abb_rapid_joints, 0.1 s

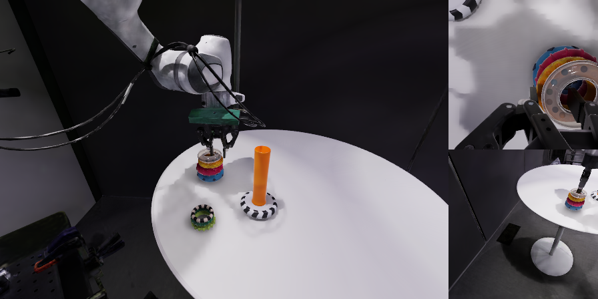R joints -17 28 20 -107 -12 134 -27, 635 16 95, 0 0 -100, -60 80 0, 40. Camera 252 -417 428, 60 64 -48, 72 -69 -2
MoveAbsJ [-16.9,28.3,19.8,-107.5,-12.0,134.2,-27.1], vmax, fine, tool0;
g_MoveTo 40.4;

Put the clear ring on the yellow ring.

g_MoveTo 46.0;
